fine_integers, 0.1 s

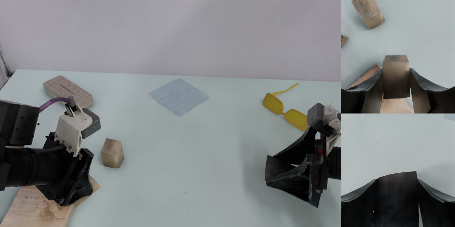R 338 -189 97, 33 91 -26, 94 -35 -1, 61. L 294 189 85, 57 -46 -68, -62 -79 1, 38. Camera -34 7 565, 75 3 -67, 5 -100 1
33830,-18912,9688,-16916,-11733,-12854,6058,29353,18902,8535,25123,-8666,10928,3814

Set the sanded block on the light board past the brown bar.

33831,-18912,9689,-16916,-11733,-12854,4294,30068,23389,8620,26560,-6229,11370,0
